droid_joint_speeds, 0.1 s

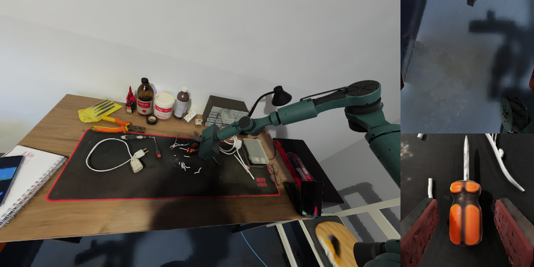R joints 38 54 123 86 -25 10 -69, 695 -270 30, 26 44 -86, 87 -50 0, 37. L joints -82 -89 105 -102 18 46 -23, 393 407 -328, 29 0 -96, 2 -100 0, 86. Base. Head -28 52. Camera 389 -21 558, 54 -44 -72, -37 -89 27

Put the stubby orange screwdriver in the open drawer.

[-0.12, 0.00, 0.05, -0.04, -0.01, -0.04, -0.04, 0.57, 0.00, 0.00, 0.00, 0.00, 0.00, 0.00, 0.00, 0.00, 0.000, 0.000, 0.00, 0.00, 0.00]
